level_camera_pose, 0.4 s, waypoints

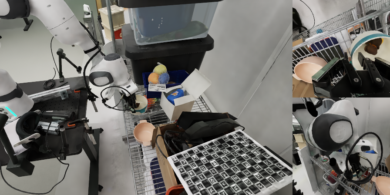R -69 714 605, 23 97 -5, 16 1 99, 33. Camera 776, 0 72 70, 100 0 0
R483679401523597495516501599033

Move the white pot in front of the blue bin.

R484682401523597496516500599034
